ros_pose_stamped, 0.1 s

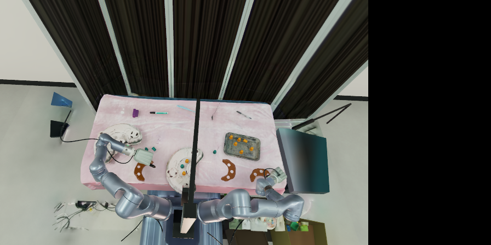R 279 -559 38, 36 28 -89, 59 -80 -1, 53, tips -23 86 128, -37 133 141, -40 79 98, -50 82 79, -68 78 74. L 289 246 121, -1 0 -100, -31 -95 0, 99, tips -8 63 138, 3 154 140, 15 78 86, 28 81 72, 46 79 68. Camera -146 24 1382, 51 0 -86, 4 -100 3
right_pose: {position: {x: 0.2792, y: -0.5593, z: 0.0379}, orientation: {x: -0.924, y: -0.303, z: -0.222, w: 0.077}}
right_gripper: {position: 0.0530}
right_thumb: {thumb_x: -0.0233, thumb_y: 0.0863, thumb_z: 0.1278}
right_index: {index_x: -0.0367, index_y: 0.1329, index_z: 0.1406}
right_middle: {middle_x: -0.0398, middle_y: 0.0786, middle_z: 0.0977}
right_ring: {ring_x: -0.0505, ring_y: 0.0824, ring_z: 0.0787}
right_little: {little_x: -0.0682, little_y: 0.0780, little_z: 0.0738}
left_pose: {position: {x: 0.2895, y: 0.2463, z: 0.1207}, orientation: {x: -0.987, y: 0.158, z: 0.003, w: 0.001}}
left_gripper: {position: 0.0990}
left_thumb: {thumb_x: -0.0078, thumb_y: 0.0634, thumb_z: 0.1379}
left_index: {index_x: 0.0034, index_y: 0.1541, index_z: 0.1399}
left_middle: {middle_x: 0.0148, middle_y: 0.0776, middle_z: 0.0863}
left_ring: {ring_x: 0.0275, ring_y: 0.0806, ring_z: 0.0722}
left_little: {little_x: 0.0460, little_y: 0.0788, little_z: 0.0682}

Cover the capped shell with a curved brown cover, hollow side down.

right_pose: {position: {x: 0.2793, y: -0.5627, z: 0.0390}, orientation: {x: -0.924, y: -0.302, z: -0.222, w: 0.073}}
right_gripper: {position: 0.0585}
right_thumb: {thumb_x: -0.0232, thumb_y: 0.0868, thumb_z: 0.1274}
right_index: {index_x: -0.0367, index_y: 0.1324, index_z: 0.1405}
left_pose: {position: {x: 0.2894, y: 0.2463, z: 0.1208}, orientation: {x: -0.987, y: 0.158, z: 0.004, w: 0.000}}
left_gripper: {position: 0.1030}
left_thumb: {thumb_x: -0.0079, thumb_y: 0.0640, thumb_z: 0.1378}
left_index: {index_x: 0.0034, index_y: 0.1538, index_z: 0.1400}
